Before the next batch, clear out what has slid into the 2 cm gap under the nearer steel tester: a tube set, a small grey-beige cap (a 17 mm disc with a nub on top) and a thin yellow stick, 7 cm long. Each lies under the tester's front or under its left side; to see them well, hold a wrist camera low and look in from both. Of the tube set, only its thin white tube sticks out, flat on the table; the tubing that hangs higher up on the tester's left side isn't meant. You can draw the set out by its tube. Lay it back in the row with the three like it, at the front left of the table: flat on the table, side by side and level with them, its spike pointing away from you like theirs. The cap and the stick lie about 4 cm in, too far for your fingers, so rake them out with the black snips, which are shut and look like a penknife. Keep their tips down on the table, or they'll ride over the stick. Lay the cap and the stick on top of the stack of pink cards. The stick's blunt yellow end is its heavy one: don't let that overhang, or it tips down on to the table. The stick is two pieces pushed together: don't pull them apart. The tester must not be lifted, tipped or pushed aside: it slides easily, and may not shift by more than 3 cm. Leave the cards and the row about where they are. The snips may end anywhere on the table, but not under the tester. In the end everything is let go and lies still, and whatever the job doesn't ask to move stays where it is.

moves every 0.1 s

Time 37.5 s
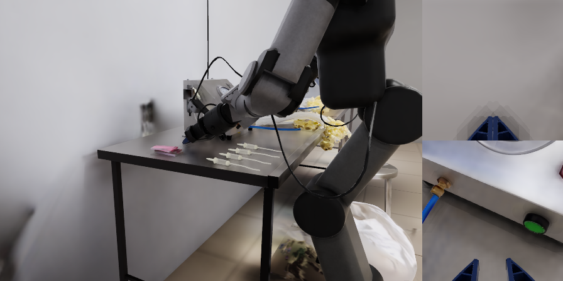C512 R560535574426567500501500600020e641427586 L477563527436553556566500575000e534508426

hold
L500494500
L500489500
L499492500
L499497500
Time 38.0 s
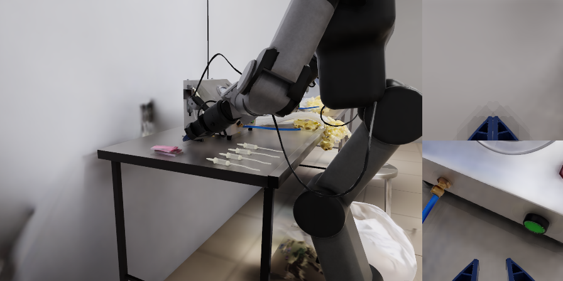C512 R560535574426567500501500600020e641427586 L477561527436553556566500575000e534508426

hold
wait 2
L513497505500501499526
L527494510500502499526
L532494513501502498518
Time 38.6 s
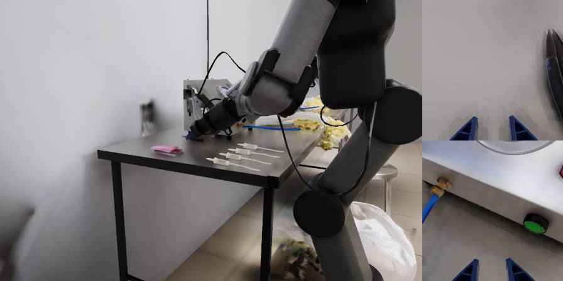C512 R560535574426567500501500600020e641427586 L482559529437553557567500574022e535508426

L520497507
L515498506500502500500
L516498506e498499502
L516498507500502500500e497499502
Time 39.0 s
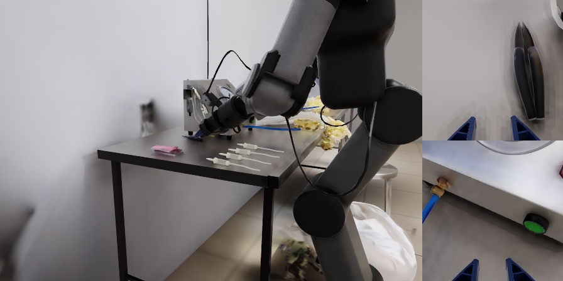C512 R560535574426567500501500600020e641427586 L490558532439554558569499573025e537509427

L512497506500503501500
L509498503
L508498503
L508499503500501500500
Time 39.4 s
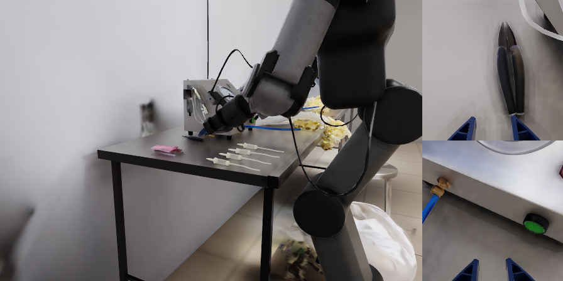C512 R560535574426567500501500600020e641427586 L494557534440554559570500571025e537509428

L507499503
L507499502500501501500e495498501
L507499503e494497502
L504499503
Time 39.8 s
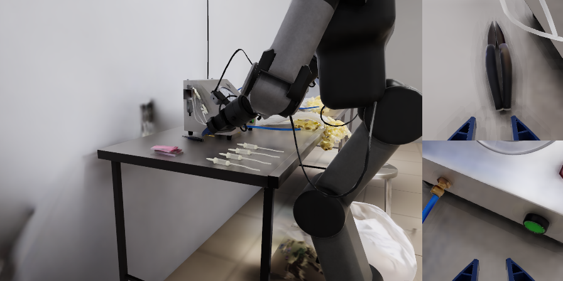C512 R560535574426567500501500600020e641427586 L496557535440553560571500570025e536509428

L502499501
hold
hold
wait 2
L495506509
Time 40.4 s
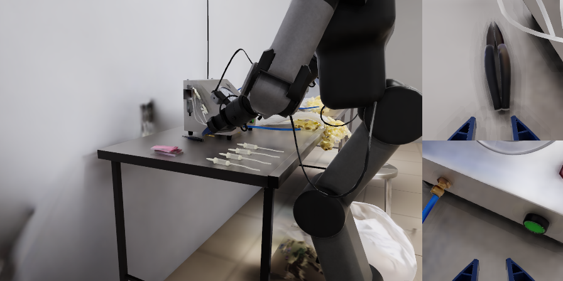C512 R560535574426567500501500600020e641427586 L496557536440553560571500570025e536509429

L490510516500499500500
L490507513
L492507510500498500500
L492508509500497500500
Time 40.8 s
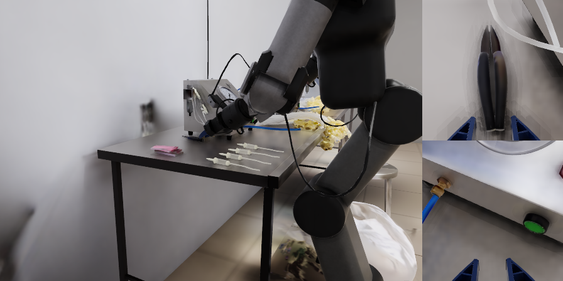C512 R560535574426567500501500600020e641427586 L493561541439553559569500572025e536508436

L494506507e492494513
L494504505500498500500e490494510
L493505504
L497504503
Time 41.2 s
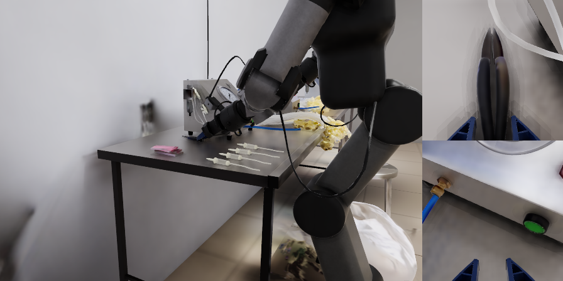C512 R560535574426567500501500600020e641427586 L491563543438553557568500574025e534506440

L499502502
L498502501
L498501501500499500474e494496504
L499500500500499500474e494496503
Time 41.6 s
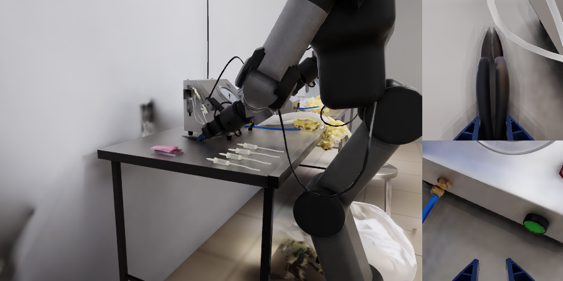C512 R560535574426567500501500600020e641427586 L491563543437553557567500574018e533506441

L499500500500500501482
L499501499500500500482
L499501499499500500482
L499495500
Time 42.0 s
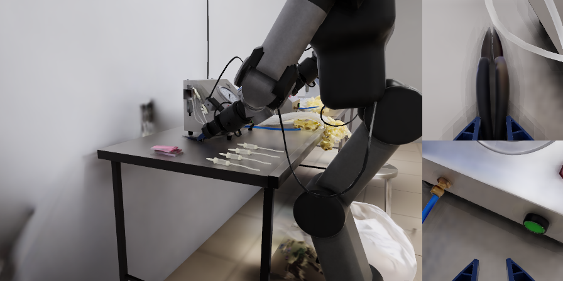C512 R560535574426567500501500600020e641427586 L491563543437554557567501574018e533506441

L499489500
L500491501
L500496500
hold
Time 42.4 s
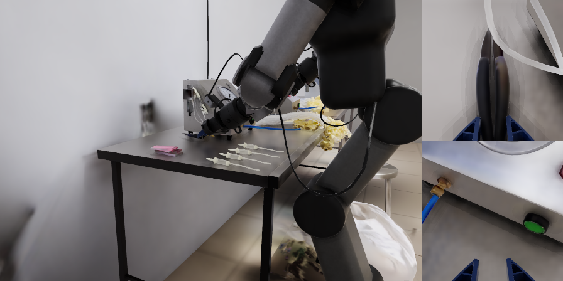C512 R560535574426567500501500600020e641427586 L491561543437553557567500574018e532505441

hold
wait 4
L509498492500508498490
L519495483499515496490
L522496477500517496490
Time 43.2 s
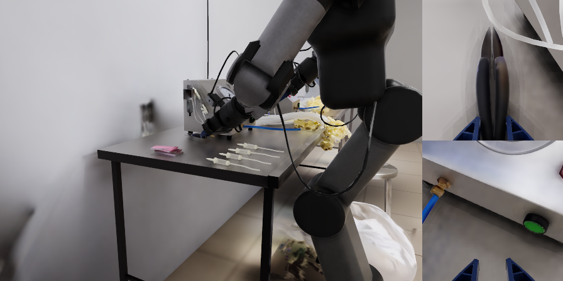C512 R560535574426567500501500600020e641427586 L496559539448556564577498564018e527504431

L524495479501518496490
L524499478500518496490
L524499480500517495490
L524502480499517495490
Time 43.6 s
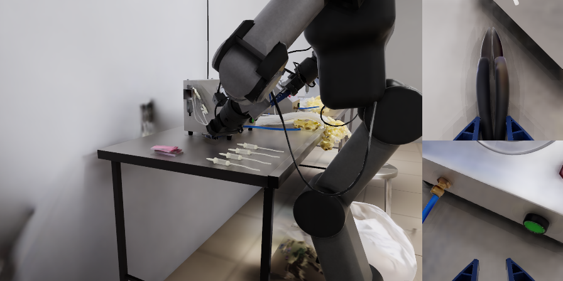C512 R560535574426567500501500600020e641427586 L506559530470559575590492542018e518497416

L523503480499517495490
L523505480499517495490
L523506481498517495490
L511504498498510497490
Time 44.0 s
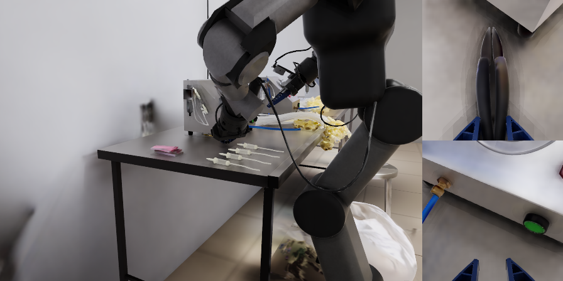C512 R560535574426567500501500600020e641427586 L516561523493562578597485521018e511488411

L498501516499503500490
L496498525
L496499524
L495500523499500500490
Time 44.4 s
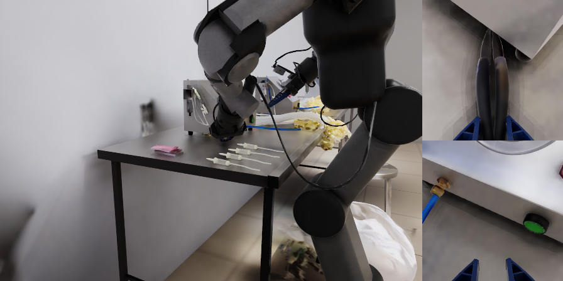C512 R560535574426567500501500600020e641427586 L514561531494562578597485519018e509487419

L495500523
L495499524
L496500523499501500490
L496500523
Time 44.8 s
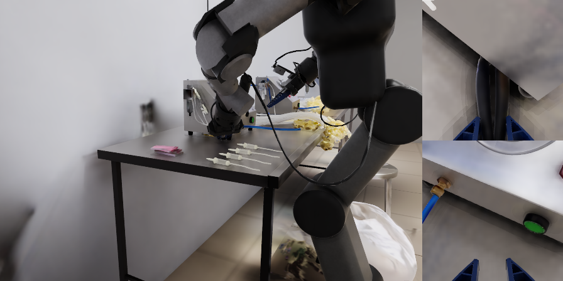C512 R560535574426567500501500600020e641427586 L512561541494564577597485519018e507486429

L495499524
L498499514498499500490
L501499505496498500490
L502500499498493498490
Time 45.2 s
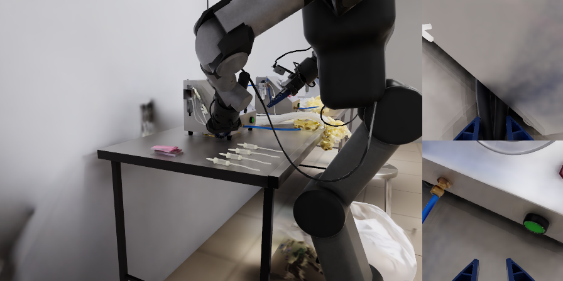C512 R560535574426567500501500600020e641427586 L511561545492566575596485523018e507485435

L504500497500489497490
L504500496501487497490
L503499497501487496490
L502499497501487497490
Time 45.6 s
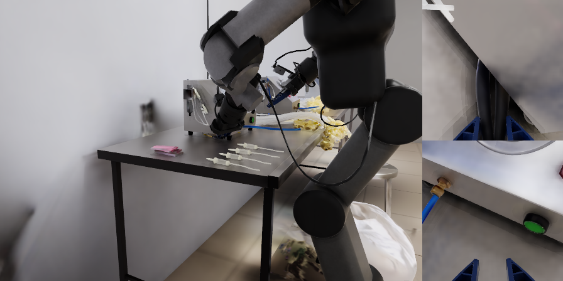C512 R560535574426567500501500600020e641427586 L512561543481566572590482541018e512491433

L500499497500486499490
L501500497500486499490
L500500498500487499490
L498500502500495499490
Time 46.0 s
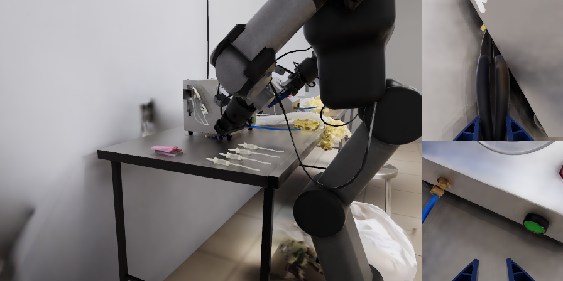C512 R560535574426567500501500600020e641427586 L511561542469567567581481556018e517497433

L497499506500502499490
L491499507500508500490
L490499509500512501490
L488500508500512501490
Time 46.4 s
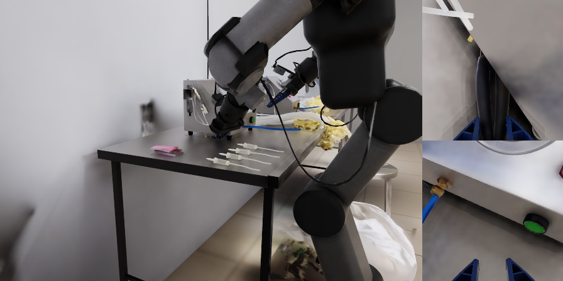C512 R560535574426567500501500600020e641427586 L509561545479567571587480545018e513493435

L489499508500512500490
L489500507499507501490
L489500506499502503490
L496500505500496501490
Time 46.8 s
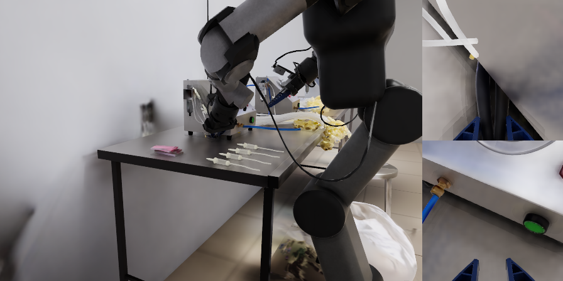C512 R560535574426567500501500600020e641427586 L505561547482568572590482539018e510488437

L497499504500490499490
L500500503500487498490
L501499502501487499490
L501499501501487499490
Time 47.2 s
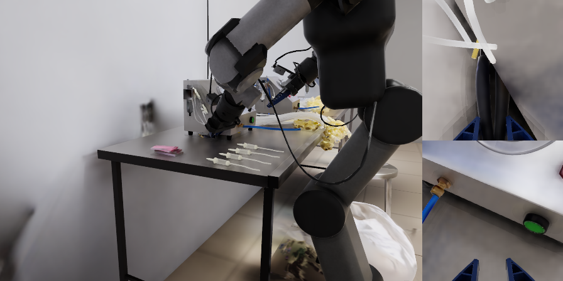C512 R560535574426567500501500600020e641427586 L504561548470568567582482555018e515493440

L501500501500486499490
L501499502500486500490
L500500502500486500490
L493501498500488499490
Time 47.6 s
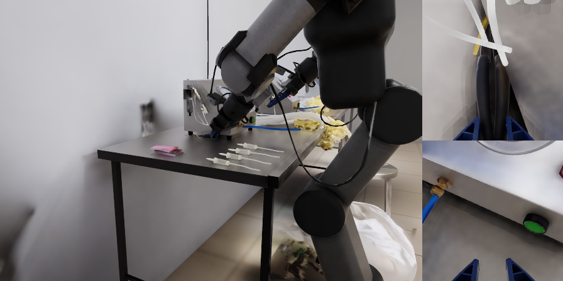C512 R560535574426567500501500600020e641427586 L504561548459568560570482569018e521498443

L489501495500489499490
L483500491500494500490
L480501488
L477501485499501501490
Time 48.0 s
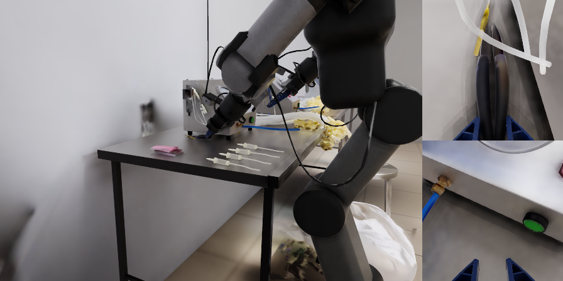C512 R560535574426567500501500600020e641427586 L498561545455568557565481574018e521498442

L481501487499504500490
L483500489498505502490
L483500489497505504490
L491499495498503502490
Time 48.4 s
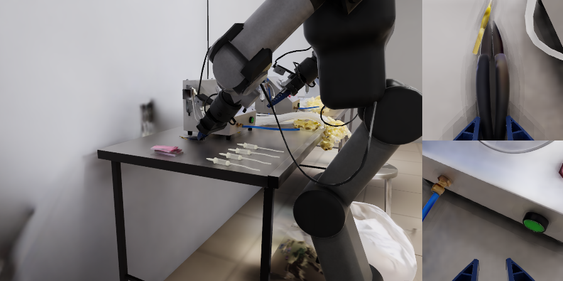C512 R560535574426567500501500600020e641427586 L492562540456569558569485570018e516495437

L492499496498503503490
L491500495497504504490
L491500494497503504490
L493500497498503503490
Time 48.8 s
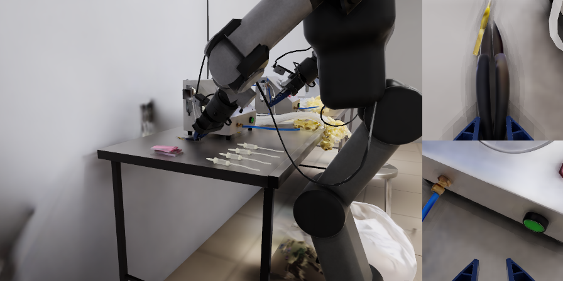C512 R560535574426567500501500600020e641427586 L488562538456569557573491567018e514493436

L496500499
L498497499502503505490
L500494499503505508490
L503495498503506509490
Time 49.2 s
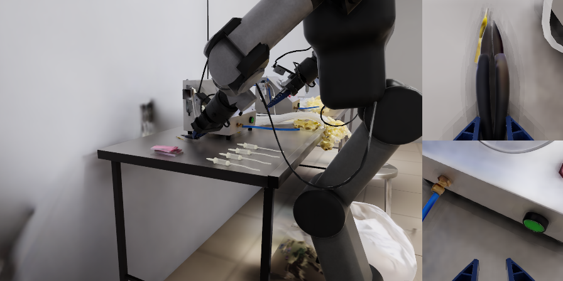C512 R560535574426567500501500600020e641427586 L487560537453564561578497563018e514494433

L502494499504507509490
L503498499502504505490
hold
hold
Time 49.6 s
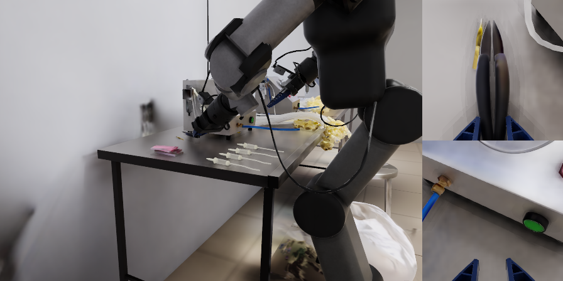C512 R560535574426567500501500600020e641427586 L488559537452559565580500559018e516495431

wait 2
L515501500501496500490
L527502500502492500490
L529503502502493499490
L522504501500494500490
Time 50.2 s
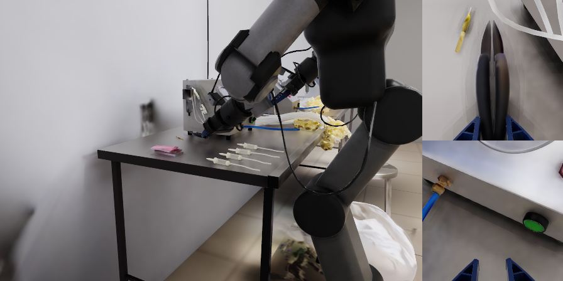C512 R560535574426567500501500600020e641427586 L496559537446558561574500567018e522500433

L518505500499495500490
L516505500499496499490
L511505499499496500490
L509504500
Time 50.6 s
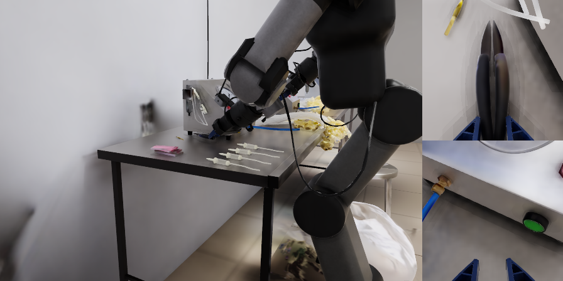C512 R560535574426567500501500600020e641427586 L502560538442558557571500571018e527503436

L508504500499498500490
L505503499
L504501500500499499490
L500504499
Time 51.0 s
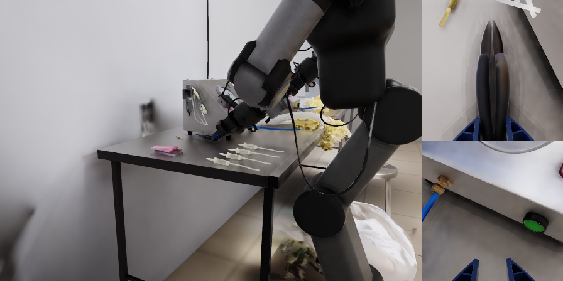C512 R560535574426567500501500600020e641427586 L505561537442559556569500572018e529504437

L500506500
L499507500
L500504500
L500502500500500501514e496497503
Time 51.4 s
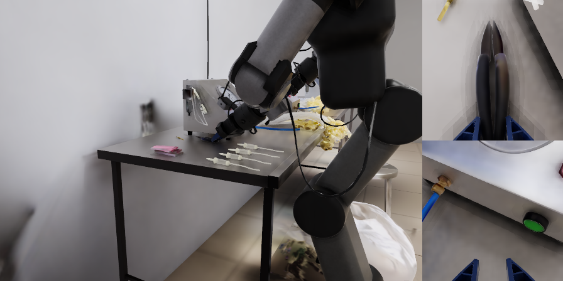C512 R560535574426567500501500600020e641427586 L505563538442559556569499572018e529504438

L500501500500500501508e496497503
L498500499499500501506
L497501498
L498501499
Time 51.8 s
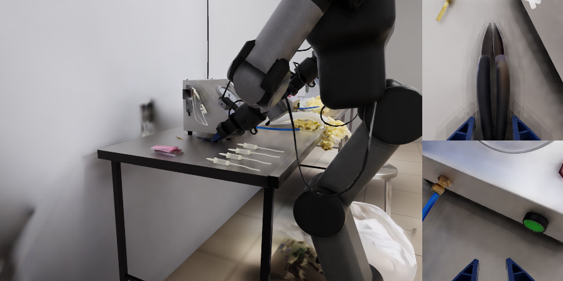C512 R560535574426567500501500600020e641427586 L505563538441559556569500572026e528504438

hold
hold
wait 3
L504489496
L509478492
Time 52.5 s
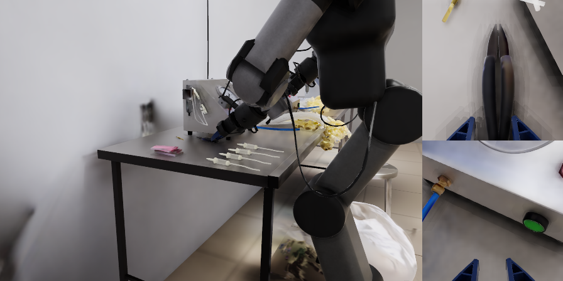C512 R560535574426567500501500600020e641427586 L505560536441559555569501573026e527503437

L502477495505506498494
L492481497508511497494
L474489498506511500500
L468494505505512502500
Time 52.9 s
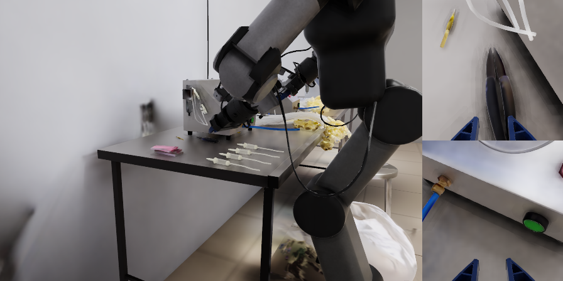C512 R560535574426567500501500600020e641427586 L501555536452554569579493561021e519498428

L474497502502508503500
L474500502500507503500
L473503507500509503500
L468503504499507504500
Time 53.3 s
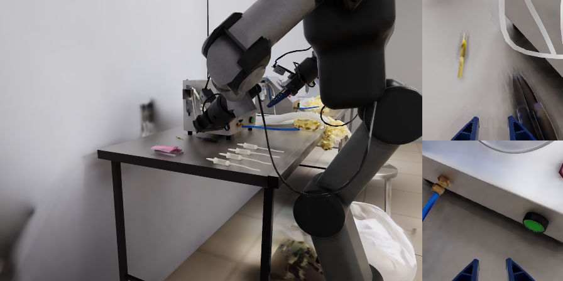C512 R560535574426567500501500600020e641427586 L489555537458552574586496551021e513493425

L483501503499504502500
L487501503499503501500
L488503504499504501500
L485502502499503501500
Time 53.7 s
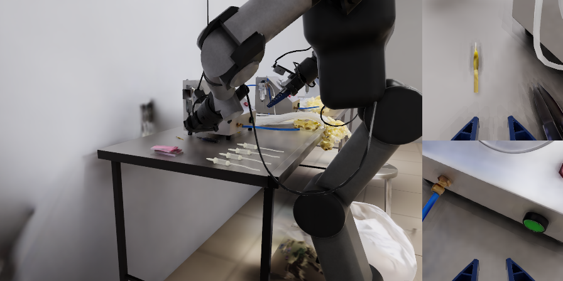C512 R560535574426567500501500600020e641427586 L484556539461552576588498547021e510490427

L489502502499503501500
L491501502499503501500
L493501502
L494501501500502501500
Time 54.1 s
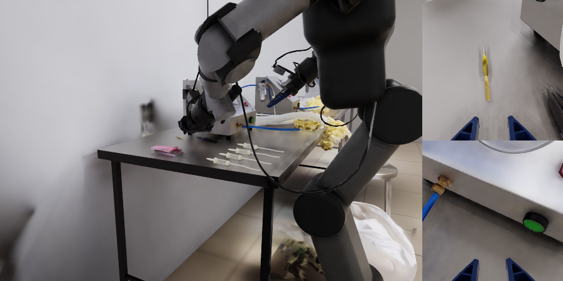C512 R560535574426567500501500600020e641427586 L480557539463553577590499544021e508488428

L495501501
L494501502499502500500
L494500502
L497499501
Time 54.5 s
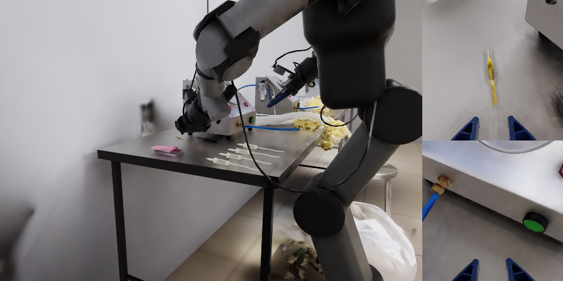C512 R560535574426567500501500600020e641427586 L477557540465553577591500542021e508487430

hold
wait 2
L495507513
L490513524
L493508519
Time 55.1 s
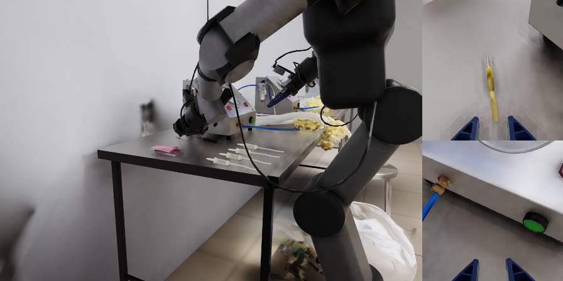C512 R560535574426567500501500600020e641427586 L475560545465554577591500542021e510488436

L495506513
L494508513
L497506510
L498503506
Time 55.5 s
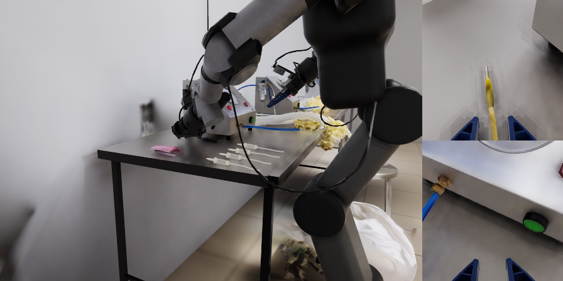C512 R560535574426567500501500600020e641427586 L473563549465554577591500542021e512489442

L499502503
L500502502
L501502501500500500493
L501502500500500500493
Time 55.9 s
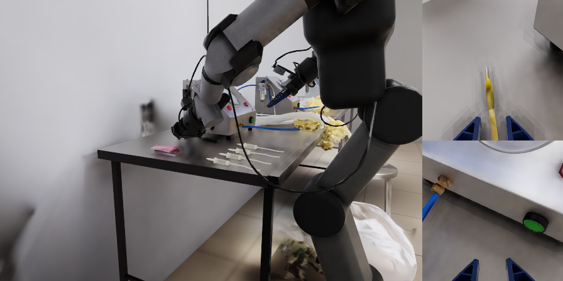C512 R560535574426567500501500600020e641427586 L473564550465554577591500542016e513490443

L501502500500500500492
L500502500500500500495
L500502500500500500487
L500502499500500500489
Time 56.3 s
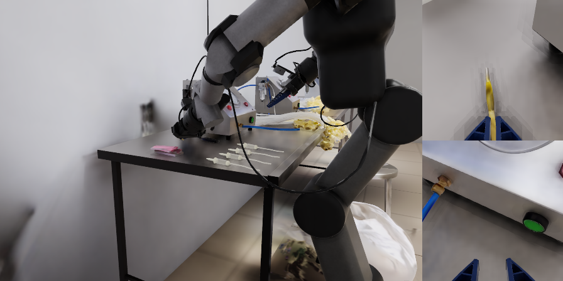C512 R560535574426567500501500600020e641427586 L473564550465553577591500541004e513490443

L501502499
L501502499
L500502499
L502496496
L503489494
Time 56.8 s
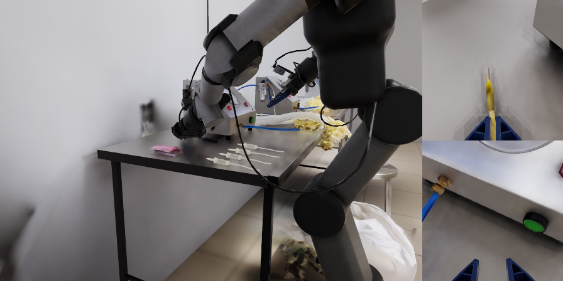C512 R560535574426567500501500600020e641427586 L473563548465554577591500542003e512490441

L503484494
L503481496
L502489498
L501495501
